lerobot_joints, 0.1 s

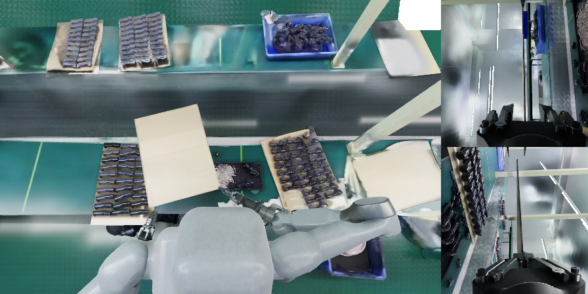R joints 8 18 -115 125 -45 -20 48, 257 -23 221, 49 87 -1, 1 0 100, 3. L joints -24 44 145 -123 65 15 -64, 151 257 219, 95 -31 -1, -1 0 -100, 44. Camera 74 -41 1285, 33 1 -94, 0 -100 -1
{"right_j1.pos": 8.0, "right_j2.pos": 18.4, "right_j3.pos": -115.0, "right_j4.pos": 125.1, "right_j5.pos": -45.1, "right_j6.pos": -20.1, "right_j7.pos": 48.3, "right_grip.pos": 3, "left_j1.pos": -24.0, "left_j2.pos": 44.5, "left_j3.pos": 144.9, "left_j4.pos": -122.6, "left_j5.pos": 65.1, "left_j6.pos": 15.4, "left_j7.pos": -63.7, "left_grip.pos": 49}

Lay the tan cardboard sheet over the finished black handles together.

{"right_j1.pos": 8.0, "right_j2.pos": 18.4, "right_j3.pos": -115.0, "right_j4.pos": 125.1, "right_j5.pos": -45.2, "right_j6.pos": -20.1, "right_j7.pos": 48.3, "right_grip.pos": 0, "left_j1.pos": -28.1, "left_j2.pos": 43.4, "left_j3.pos": 145.7, "left_j4.pos": -124.8, "left_j5.pos": 64.6, "left_j6.pos": 16.3, "left_j7.pos": -58.9, "left_grip.pos": 49}
